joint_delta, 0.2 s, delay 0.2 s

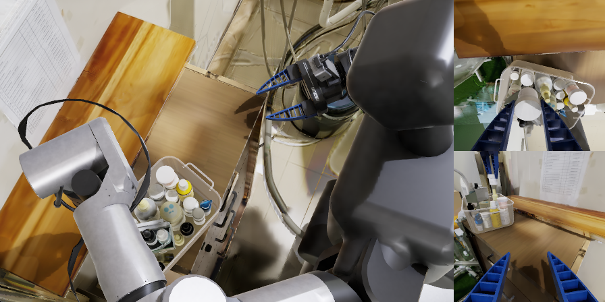R joints 36 -51 19 -138 28 -10 -43, 263 -102 35, 72 67 -15, 68 -73 0, 54. L joints -117 70 -100 -84 -63 -86 -124, 420 235 136, 0 0 -100, -2 -100 0, 38. Camera 146 366 1112, 13 -30 -95, -91 -41 0

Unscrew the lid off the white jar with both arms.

R409463552461489617527501 L505445521543498491634462
